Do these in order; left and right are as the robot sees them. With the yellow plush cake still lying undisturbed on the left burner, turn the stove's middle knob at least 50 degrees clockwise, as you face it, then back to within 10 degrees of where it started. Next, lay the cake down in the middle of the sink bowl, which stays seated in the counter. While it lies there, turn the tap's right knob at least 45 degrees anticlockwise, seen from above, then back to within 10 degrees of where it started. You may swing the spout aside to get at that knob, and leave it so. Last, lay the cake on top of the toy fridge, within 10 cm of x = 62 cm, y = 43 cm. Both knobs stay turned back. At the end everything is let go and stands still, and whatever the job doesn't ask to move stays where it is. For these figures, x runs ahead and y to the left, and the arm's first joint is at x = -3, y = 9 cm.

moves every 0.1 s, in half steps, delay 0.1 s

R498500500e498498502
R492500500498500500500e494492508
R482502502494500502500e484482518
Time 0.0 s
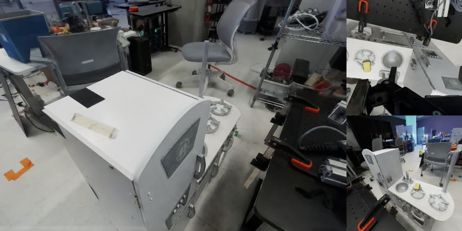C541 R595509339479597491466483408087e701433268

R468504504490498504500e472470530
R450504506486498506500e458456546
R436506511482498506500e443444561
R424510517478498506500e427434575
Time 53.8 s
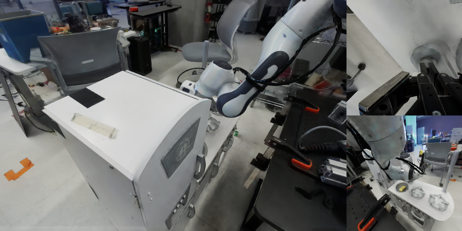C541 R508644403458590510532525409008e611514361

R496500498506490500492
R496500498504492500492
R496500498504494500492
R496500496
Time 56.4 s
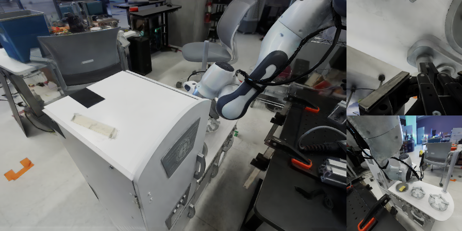C541 R508644401456589510491507401008e608512359

R498502486476552502492
R498502486476552504492
R496502486476552504492
R496502486476552504492
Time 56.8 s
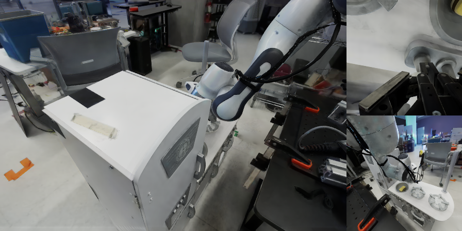C541 R508644400457590510469496405008e604509357

R496502488478548504492
R496502488480544504492
R498502490484536502492
R498502492486528500492
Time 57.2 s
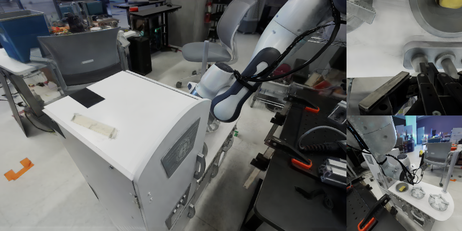C541 R507644398457590511451487414008e603509356

R500502492490520500492
R500502494492514500492
R500502494494512498492
R502502494494510498492
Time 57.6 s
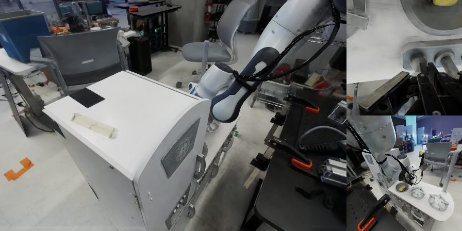C541 R507644398457589511446484418008e602508355

R502502494496510498492
R502502494496508498492
R502502494496508498492
R502502494496508498492
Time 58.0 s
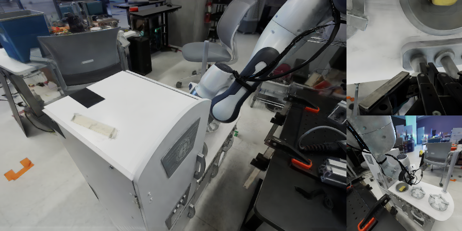C541 R507644398457589511445483418008e602508355

R502502494496508498492
R502502494496508498492
R502502494496508498492
R502502494496508498492
R502502494496508498492
R502502494496508498519
R502502494496508498519
R502502494496508498519
R506502500496508498510
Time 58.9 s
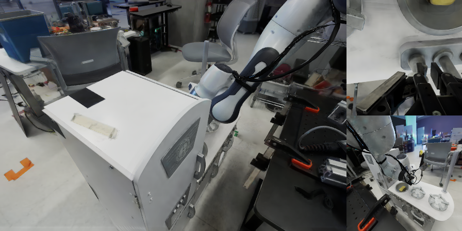C541 R506644397456589510445483418022e601508355

R512502508498506498500
R516502512
R514502510
R508500506
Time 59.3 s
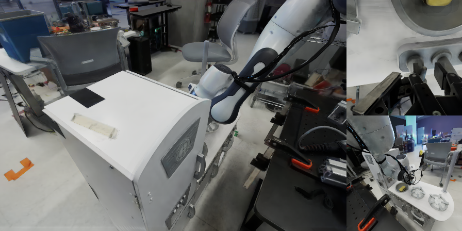C541 R506644397457590511443482420027e601508354

R502496502
R500496500
R500496498
R504494496498500498472
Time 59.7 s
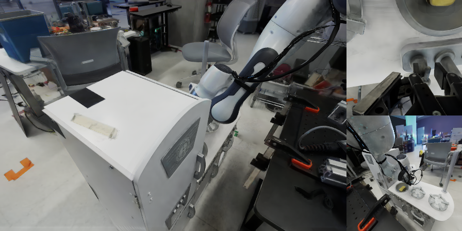C541 R507644398457590511443483420027e601508354

R506490494498500498472
R514480488498500496504
R520472484498500494513
R500500500500500500519
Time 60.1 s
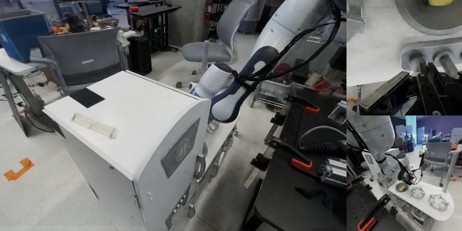C541 R507643397458590511442482420012e601507355

R500500500500500500512
R496504502
R496508502
R496508502
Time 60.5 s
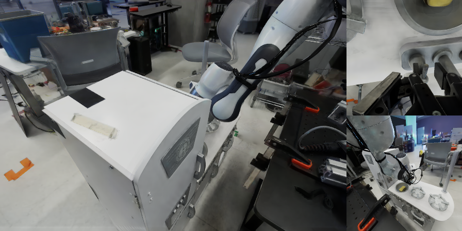C541 R507642397458590511442482420027e601505355

R498506500
R500504500
R504496498
R508490496
R516484486500500496534
R524476476498500492534
R532474456498498484532
R537472440496498476522
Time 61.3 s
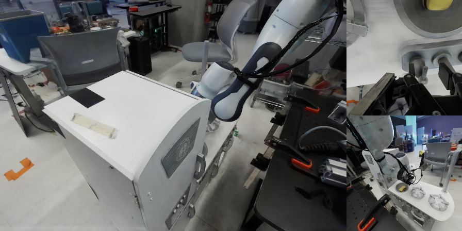C541 R509641396459591510442483420044e600503354

R543482424496498472512
R547492414494498468500
R551508416494498472500
R549520426496500476500
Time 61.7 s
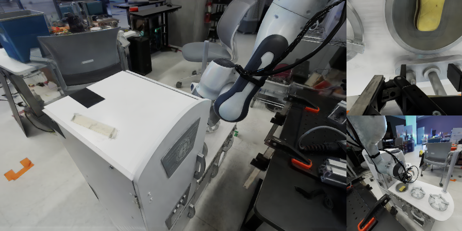C541 R514640386470595508441488420061e595494350

R547526438498500482500
R532520460498500486500
R524518466498498490500
R516514472498498492500
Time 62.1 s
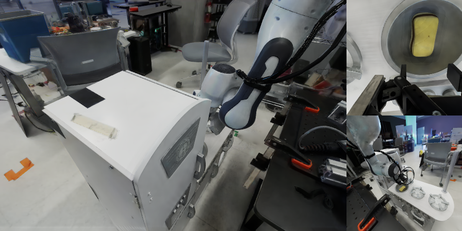C541 R520644378478597507440492421061e591491345

R514514474500498494500
R512516474500498494500
R508514474
R504512478
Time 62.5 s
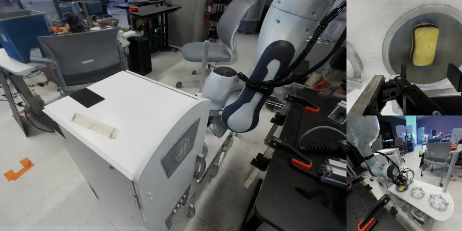C541 R523646376481598507439493421061e590491344

R502512478500498496500
R502514480
R500516480
R498514482
